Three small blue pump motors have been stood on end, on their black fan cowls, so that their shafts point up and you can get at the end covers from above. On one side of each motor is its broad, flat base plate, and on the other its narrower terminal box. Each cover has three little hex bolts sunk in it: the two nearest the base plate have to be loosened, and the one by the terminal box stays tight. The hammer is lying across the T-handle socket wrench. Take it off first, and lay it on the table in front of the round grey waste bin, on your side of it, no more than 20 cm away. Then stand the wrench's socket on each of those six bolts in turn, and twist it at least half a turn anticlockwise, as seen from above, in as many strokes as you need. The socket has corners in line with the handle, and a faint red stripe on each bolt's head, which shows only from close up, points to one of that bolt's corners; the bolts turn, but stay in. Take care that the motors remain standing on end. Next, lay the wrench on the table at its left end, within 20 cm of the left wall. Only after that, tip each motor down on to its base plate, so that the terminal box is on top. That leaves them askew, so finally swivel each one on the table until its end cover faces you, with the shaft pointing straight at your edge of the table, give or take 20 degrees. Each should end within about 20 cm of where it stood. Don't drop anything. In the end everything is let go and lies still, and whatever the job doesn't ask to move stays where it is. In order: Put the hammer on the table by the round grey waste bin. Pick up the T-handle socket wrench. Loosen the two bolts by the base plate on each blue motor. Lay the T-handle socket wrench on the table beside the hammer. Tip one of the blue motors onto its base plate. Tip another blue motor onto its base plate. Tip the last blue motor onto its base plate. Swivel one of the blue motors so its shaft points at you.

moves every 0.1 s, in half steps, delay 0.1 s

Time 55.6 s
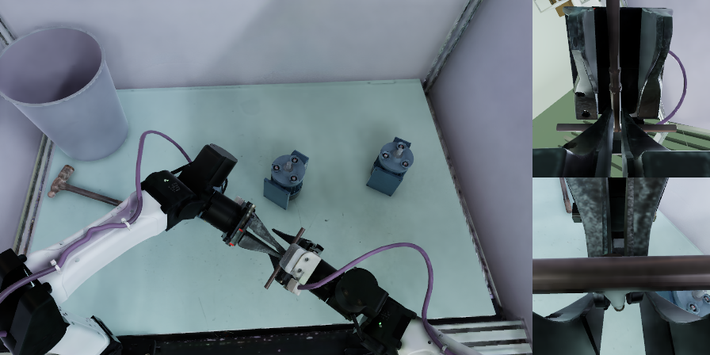C561 R505674314420501560555461574030 L512661301584533457554462575007

R503522494
R503520494
R503506496
hold
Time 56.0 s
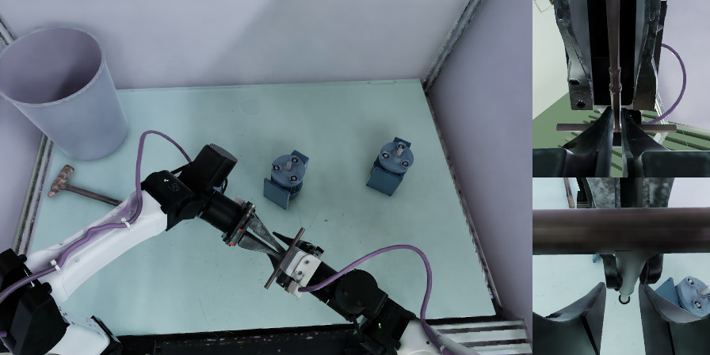C561 R506677313419502559554461575030 L512661301584533457554462575007

R500496498
hold
hold
hold
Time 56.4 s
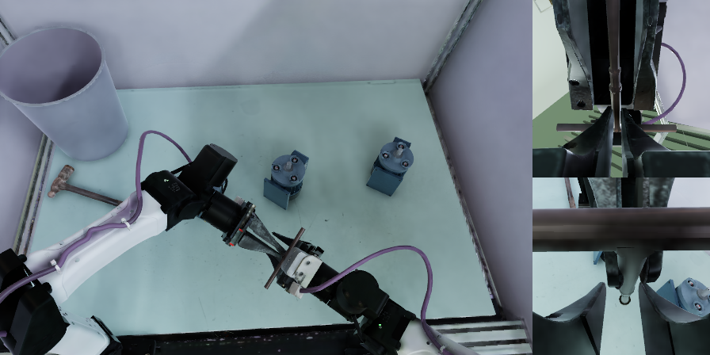C561 R506676313419501559554461575030 L512661301584533457554462575007

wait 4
R502500500500500500500
R502496498501500504500
R504494499503500506500
R504490499503500506500
R502488500503500506500
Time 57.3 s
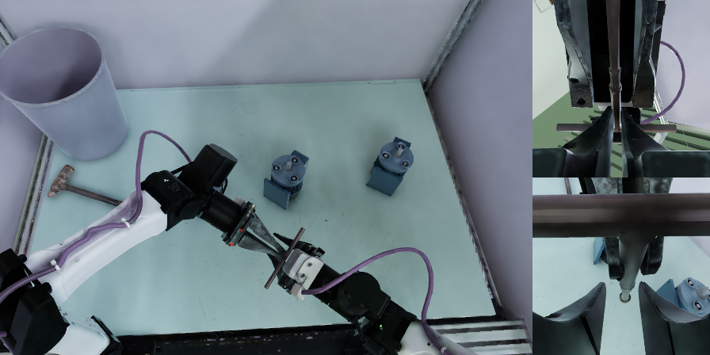C561 R506677312419500559554461575030 L512661301584533457554462575007

R500486500503500506500
R500490500
R500494500
R500496500500500502469
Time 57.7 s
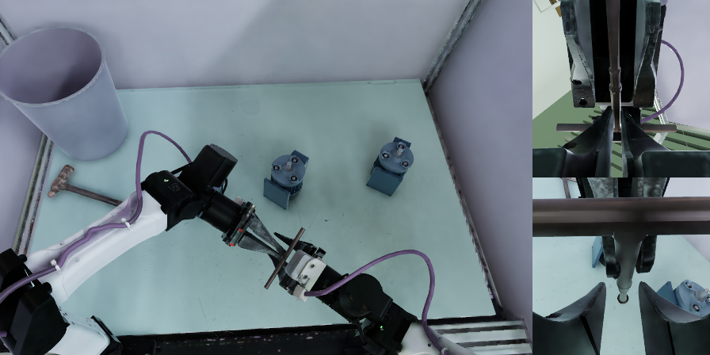C561 R507676312419498559555461574030 L512661301584533457554463575007

R500494502500500502469
R500496502500500502480
R498496500500500502494
R498496500500500502494
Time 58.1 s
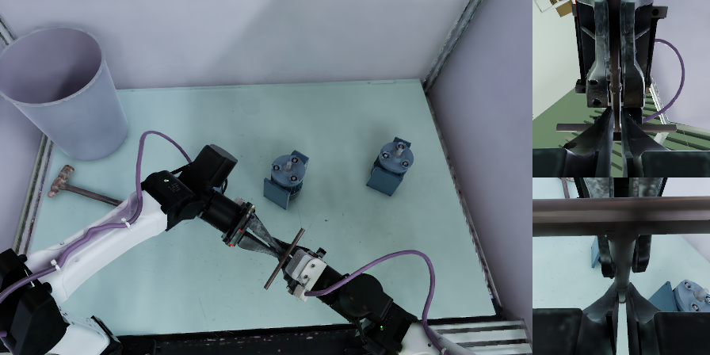C561 R507676312419498559555462574007 L512661301584533456554462575007

R498496500500500502494
R498496500
R498496500
R498496500
R498496500
R498496500
R498496500
hold
R500496500
hold
hold
R500496502
hold
hold
R498496500
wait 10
L500500500500500500529
L500500500500500500529
L500500500500500500525
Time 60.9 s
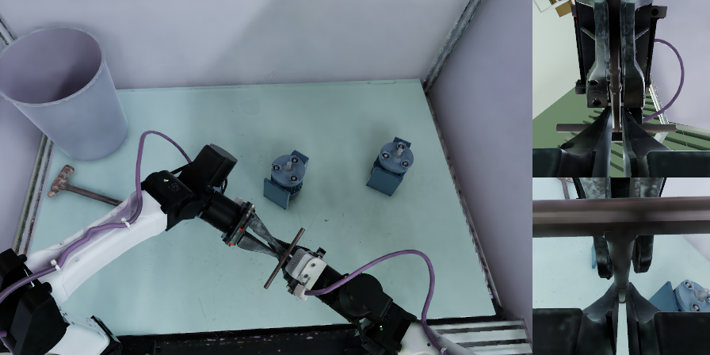C561 R507675313420497559556462574007 L512661301584533457554463576033

hold
hold
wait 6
L478490511
L454482524
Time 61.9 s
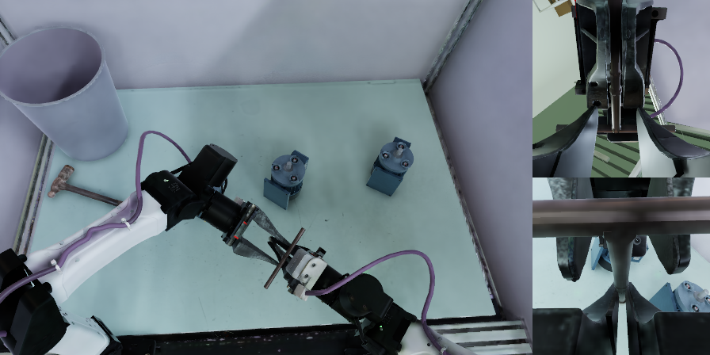C561 R507675313420497559556462574007 L512661301584533456554463575035

L438476530502500500500
L429470535506500497500
L430482523514502498535
L434494513520504499535
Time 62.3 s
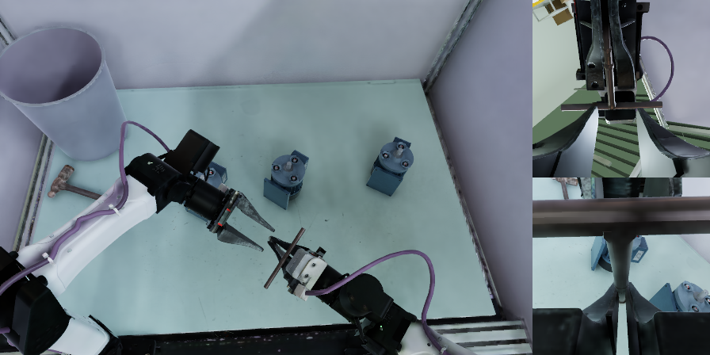C561 R506675313420496559556462574007 L502659308585536462551458575044

L438506512531502498526
L439514516540500499500
L439520518550498503500
L435524518556496505500
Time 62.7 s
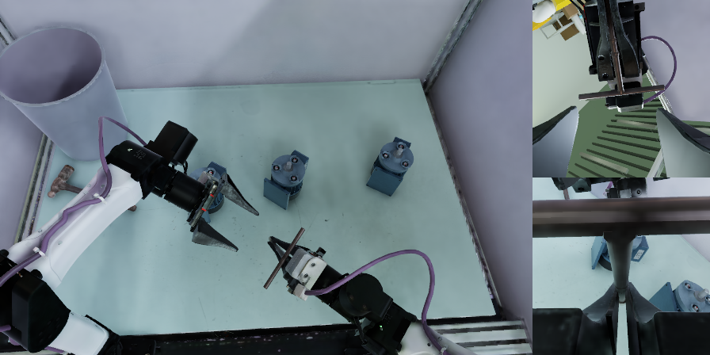C561 R506675313420497559556462574007 L494661312586540468550447568069

R487502521492512501494 L432526513559498510500
R473504539481524504494 L430532513559498512500
R462504558473536505494 L427536515558498516500
R459508565469544508494 L425542514556500519500
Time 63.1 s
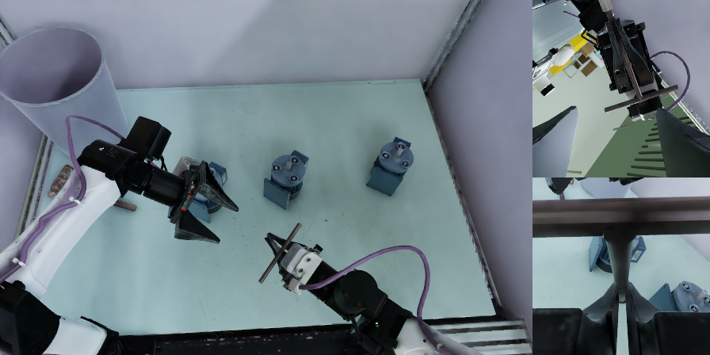C561 R502675316423501564560465572007 L485664316586548483549431553069

R467510568466548510494 L424542514556500521500
R475500569468552514494 L424542514555502523500
R475502569466552514494 L420544512555502527500
R475514567464552509494 L418544511555504529500
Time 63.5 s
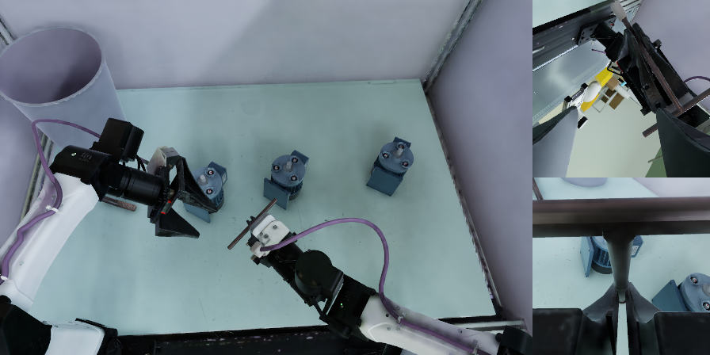C561 R495675327438510578575477562007 L474669320582557499554423535069

R474522563463552507494 L416544511552506531500
R474528561463552505494 L412544509552506533500
R476532557461550505494 L410544508550508537500
R479536556461550505494 L409544504547508540500
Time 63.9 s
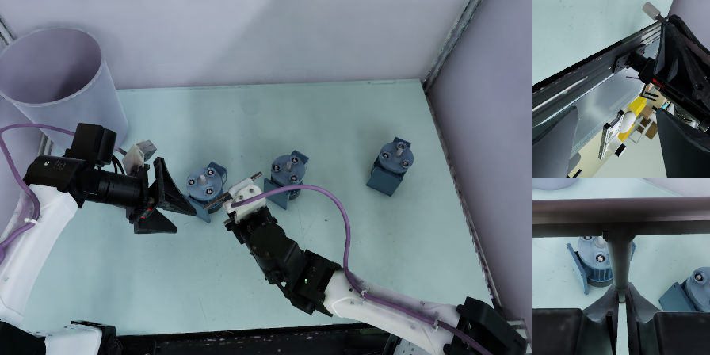C561 R487674337456520587588490547007 L462674322574566514564425516069

R481538554461550503494 L405540504547510542500
R483540554462552501494 L403542499543510544500
R500540534470540498494 L400542497540510548500
R518540514478528495494 L398540493538512549500
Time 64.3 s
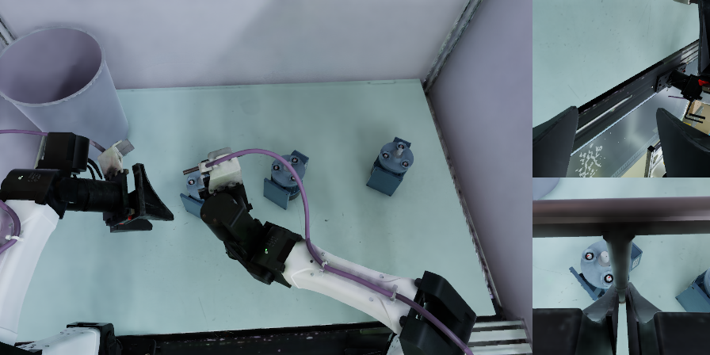C561 R478675346471532590595500531007 L449679324563573528576435498069

R536540501487518492494 L396538490535512553500
R532528500493514493494 L395536488531514555500
R526518503497512496494 L393536482527514556500
R524514505499510496494 L392534480525514558500
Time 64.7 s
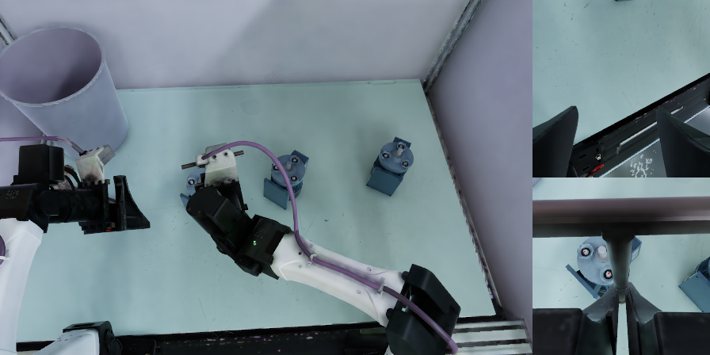C561 R480678345476537589596500526007 L435683323547579539588455485069

R520512505499508496494 L396532474519514555500
R516510504499506496494 L407526474515514552500
R512508504 L420520477510512546500
R508508501 L446516481504510533500
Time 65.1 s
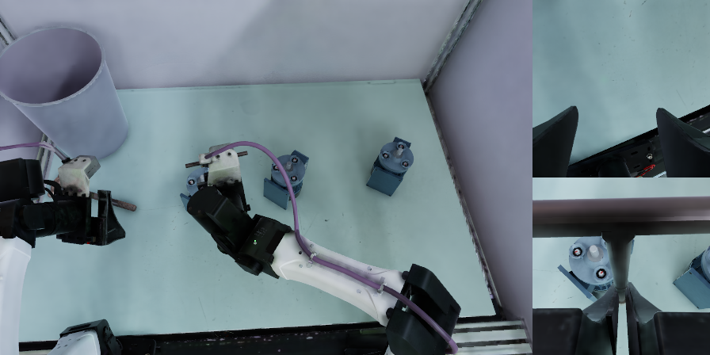C561 R482679346479538590597499523007 L422686321531583546595477478069

R502506500 L454514482500508528500
R500506500 L458514482501506524500
R500506498 L458512480499504524500
R500506498 L462510481499504522500
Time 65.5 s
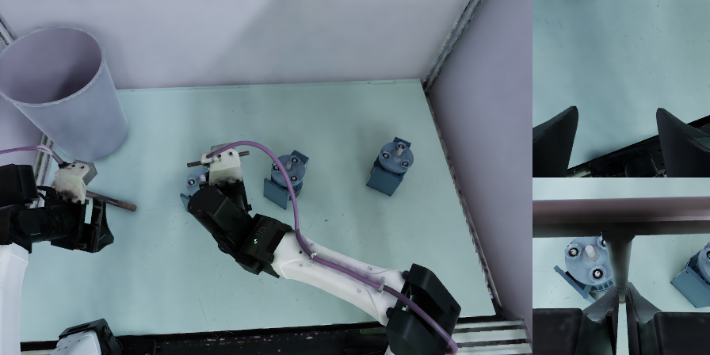C561 R482679346480538590597499522007 L417688319524585547596487474069

R500506498 L468506484499504520500
R500504498 L470508482500502518500
R500504498 L470508482498502516500
R500504498 L470508482498500516500
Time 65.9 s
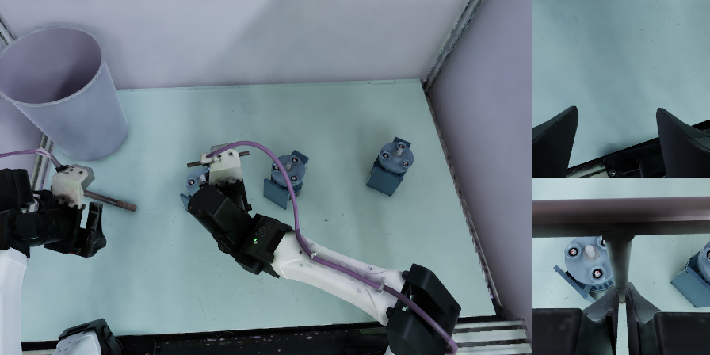C561 R482679346480538590597498522007 L414688318519586548596494472069

L476506487498500514500
L483508488497500510500
L487506488497500508500
L489504491497498506500
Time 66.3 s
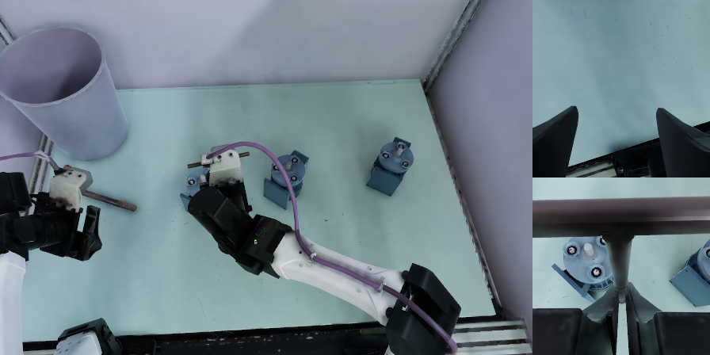C561 R483679346480539590597498522007 L412689318517586548596498471069

L489504491497498506500
L491504491497498506500
L491504491
L495502493
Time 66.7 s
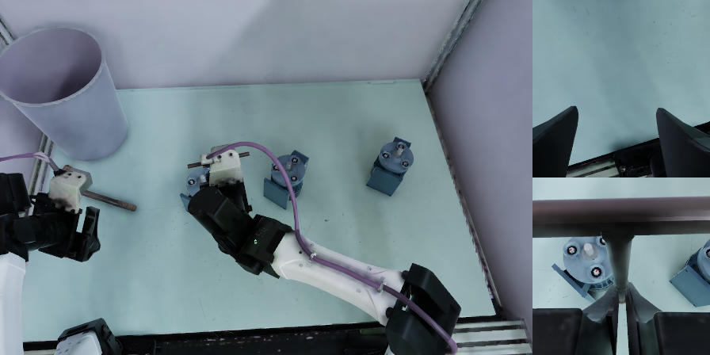C561 R483679346480539590597498522007 L411689317515587548596499471069

L497502496
hold
hold
hold
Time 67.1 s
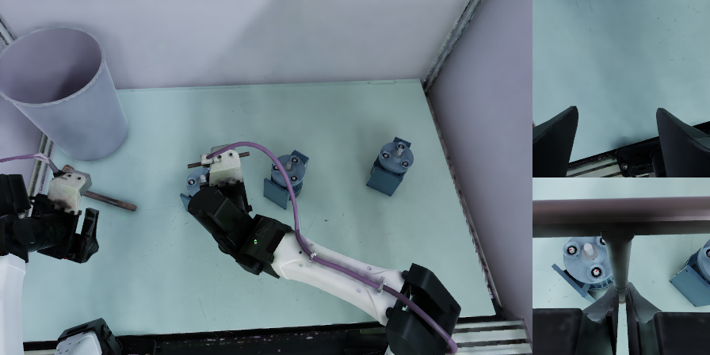C561 R483679346480539590597498522007 L410689317514587547596500471069

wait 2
R475494519503506506494
R454490540505514511494
R445486549506518513494
R441490551508520517494
R452496542510520517494
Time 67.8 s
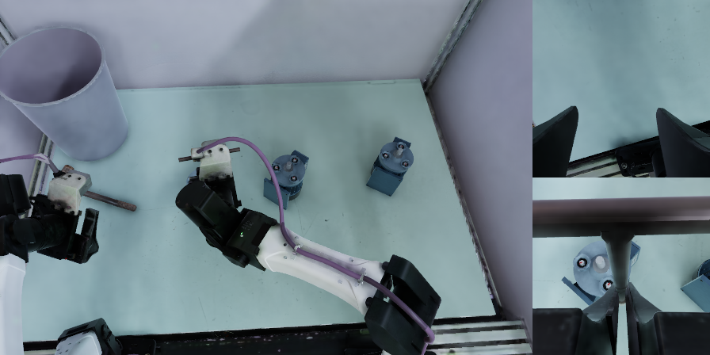C561 R475681351483537591598501518007 L410689316514587547596500471069

R468490530508516515494
R475500521507512511494
R482502514507510509494
R484496512507508509494
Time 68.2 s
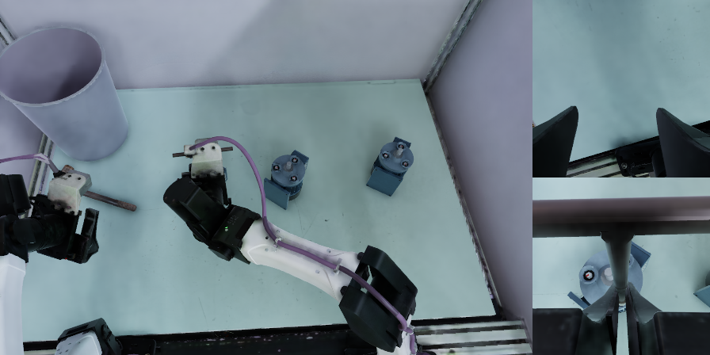C561 R473685354486537592599502514007 L410689316514587547596500471070

R487500510505506505494
R489504507504506503494
R489506505502504500494
R491504505
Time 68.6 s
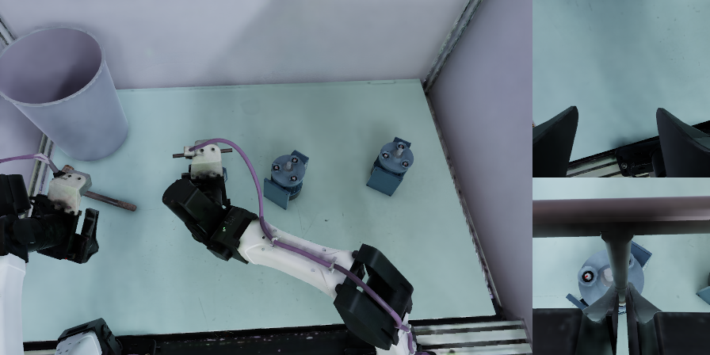C561 R473687354488537592599502513007 L410689316514587547596500471070

R491504505
R491506505502504500494
R492512503502504498494
R492516503
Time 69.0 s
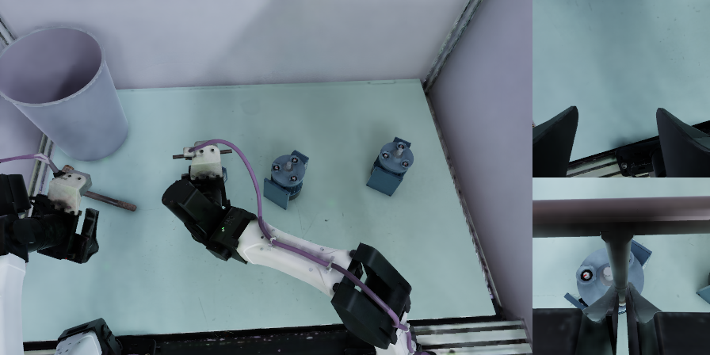C561 R473688354488538592599501513007 L410689316514587547596500471069

R494510503
R494502503
R494498503
R494498503
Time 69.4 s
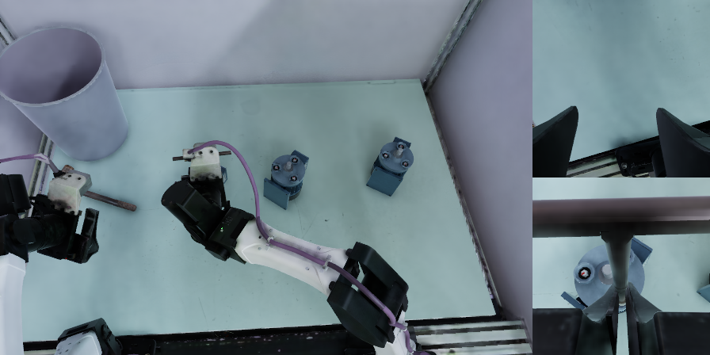C561 R473690355488539592599500513007 L410689316514587547596500471069

R494498503
R494498503
R496496503
R496492503
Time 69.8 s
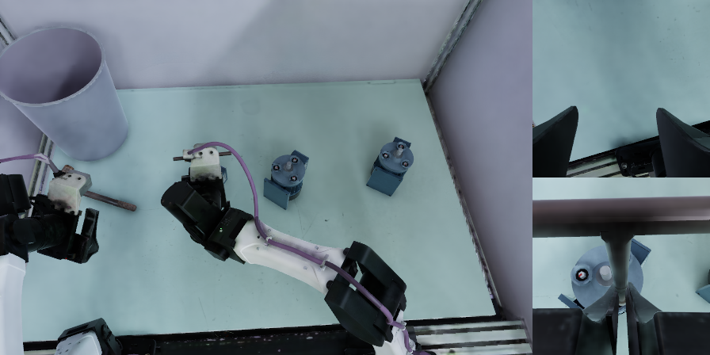C561 R473691355490538592599499511007 L410689316514587547596500471069

R496488501
R494488501
R494490501
R496490499
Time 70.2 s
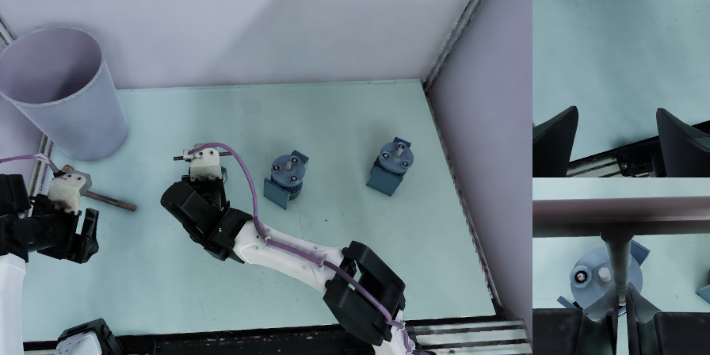C561 R473690356491537592600500510007 L410689316514587547596500471069

R496496499
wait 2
R497500496
R495500493
R495500493
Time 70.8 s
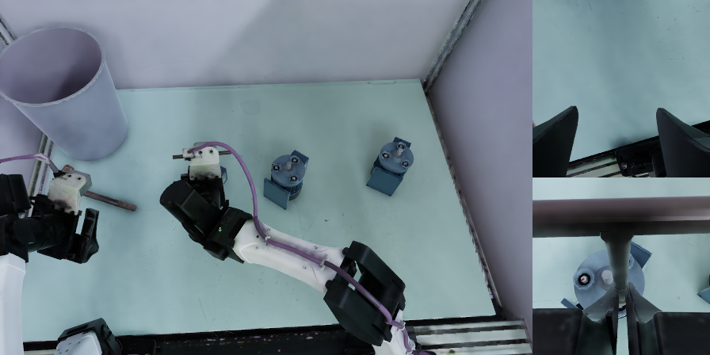C561 R472690356490537593599501510007 L410689316514587547596500471069

R499500496
hold
R504504501
R504502501
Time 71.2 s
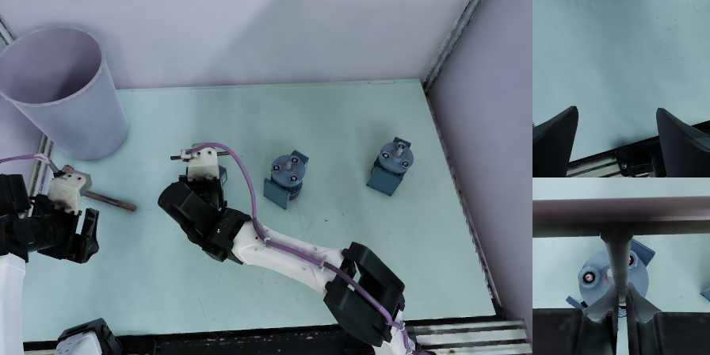C561 R472689355490536593599501510007 L410689316514587547596500471070

R504502499
R504504499
R504504499
R502504498
R502504498
R502504500
R502502500
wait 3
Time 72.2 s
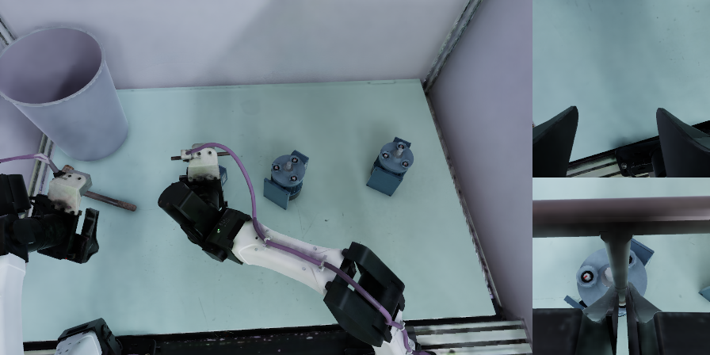C561 R472690355490537592599501510007 L410689316514587547596500471070

hold
R500504500
R498508500
R498512500500500498494
R498516502
R498520502499500496494
R498520502
R498520502
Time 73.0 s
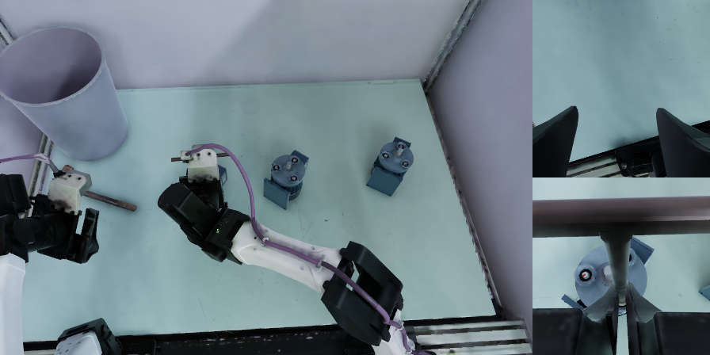C561 R472692355491538592599499510007 L410689316514587547596500471070

R498516502498500498494
R498516502
R498520502
R498524500499500496494
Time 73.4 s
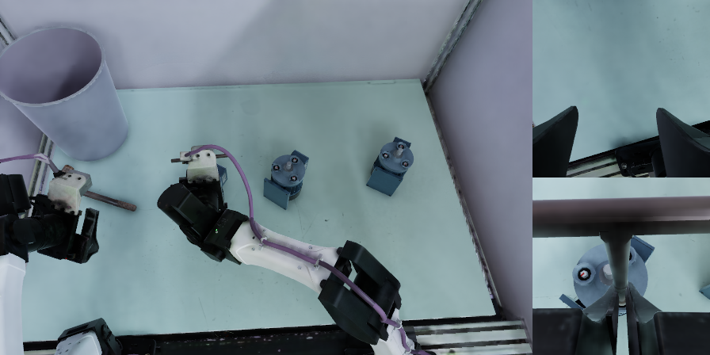C561 R472693355491538592599499510007 L410689316514587547596500471070

R498524500
R498526500497500496494
R498530500497500496494
R500500500500500500494
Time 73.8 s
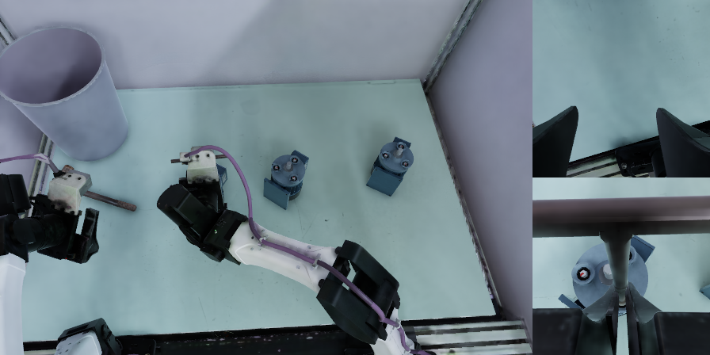C561 R472693355492538592600498509007 L411689316514587547596500471070

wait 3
R503518494495498495494
R505538491491496489494
R499516494495486495494
R491494495496476501494
R481492493497462504494
R471488490499452506494
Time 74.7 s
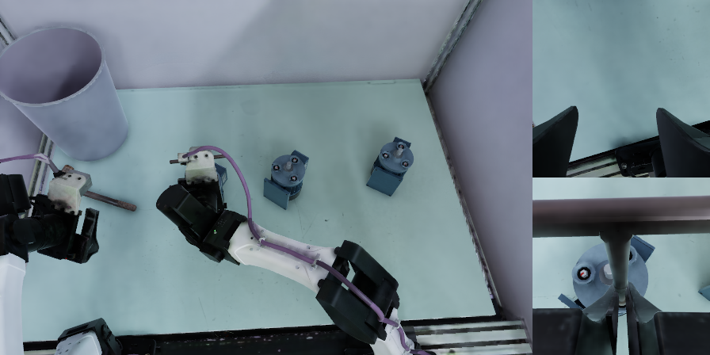C561 R471693355489538592599496513007 L411689316514587547596500471070

R468488486501440508494
R464488483501434506494
R464484481503430508494
R464480479503428510493
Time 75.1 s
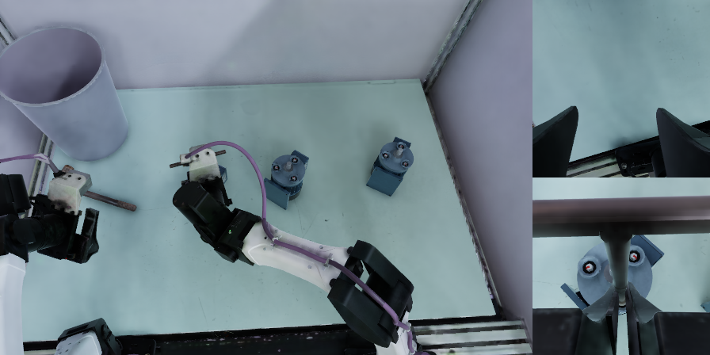C561 R470693355471539587594496533007 L411689316514587547596500471070

R465474477505426511494
R465470473506426513494
R467464472508426513494
R468460470510424515493
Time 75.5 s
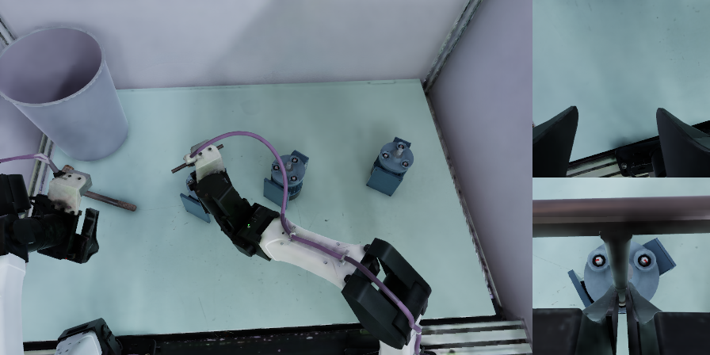C561 R470693355449540577583497556007 L411689316514587547596500471070

R468466468508424513494
R470474468509424511494
R470492466503424508493
R476512465499426506493
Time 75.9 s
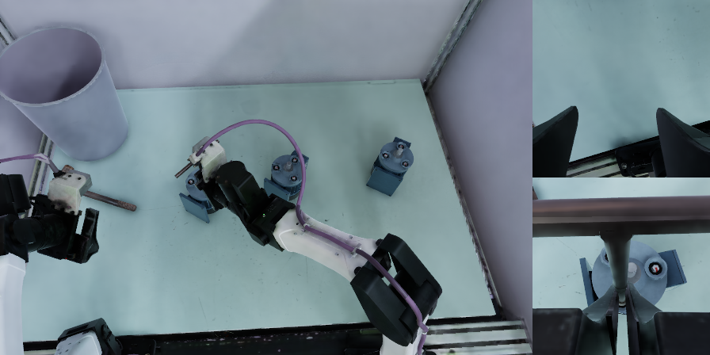C561 R469693354430540559564499577007 L411689316514587547596500471070

R480512465499426506494
R483510463499426506494
R487512462497426504494
R489512460497428504494
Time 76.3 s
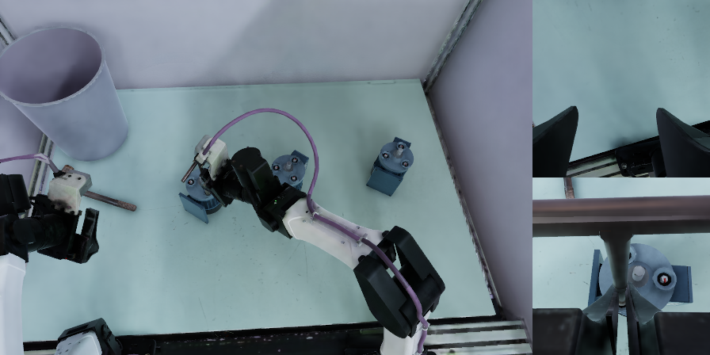C561 R468693353416538539542500591007 L411689316514587547596500471070

R493512459496428503494
R496514457496428503493
R500514456494428503493
R502514454492428503494
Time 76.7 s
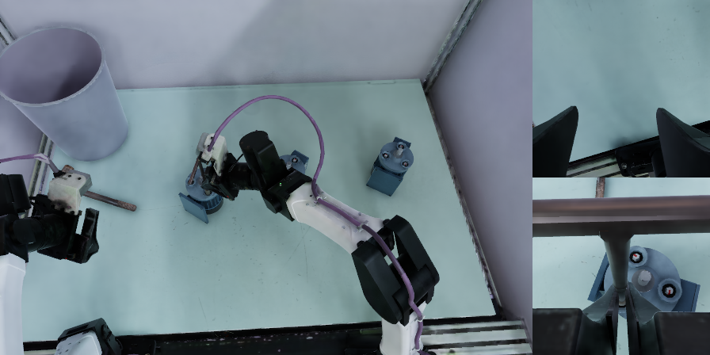C561 R468693352409538516517501598007 L411689316514587547596500471070

R506514452489430505493
R510512451489430507494
R513510449487432506494
R514508451485436508494
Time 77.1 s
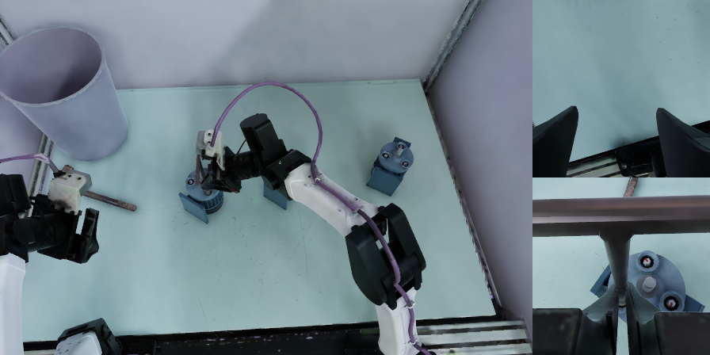C561 R468693351408538491491501600007 L411689316514587547596500471070

R514504457485444508493
R513500463485452510493
R508498471489462511494
R505494476490470513493
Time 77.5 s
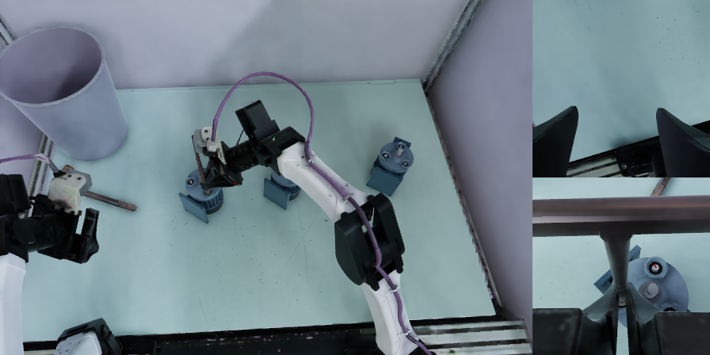C561 R468693351411538473472503596007 L411689316514587547596500471070

R502492484492478513493
R499490490494482515493
R499488490494496513493
R501484490496508514494
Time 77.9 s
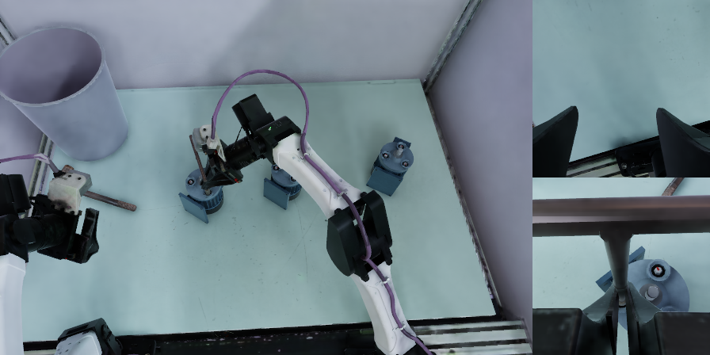C561 R468693351413537468467504594007 L411689316514587547596500471070

R504460486502508516493
R504434486508506517494
R504412482510502517493
R505388478516498518494
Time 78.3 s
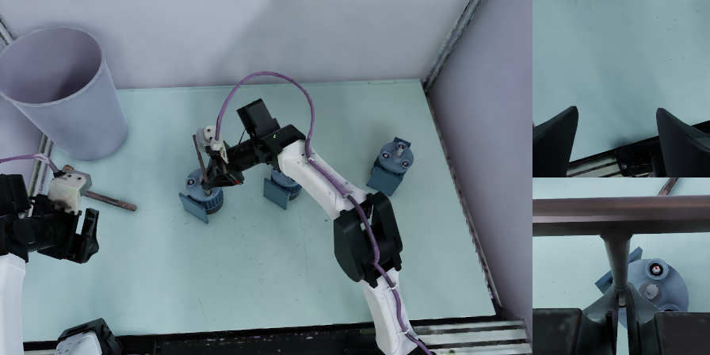C561 R468692351410535474473502596007 L411689316514587547596500471070

R516398472512508514493
R525420465505518507494
R531450462498528502493
R526466469496528499494
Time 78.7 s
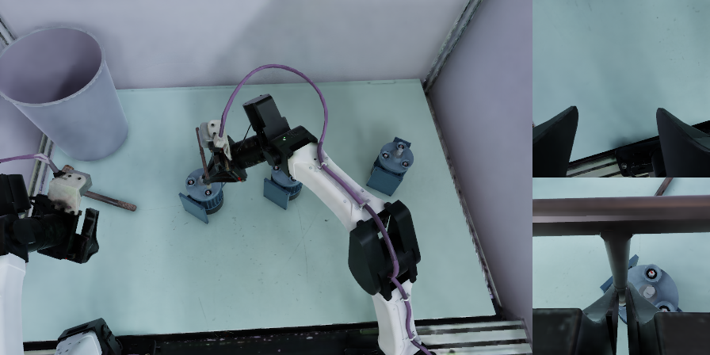C561 R472683348408535483481498598007 L411689316514587547596500471070

R521472481498526500494
R510474485500516502494
R508478483500514502494
R509478477500512502494
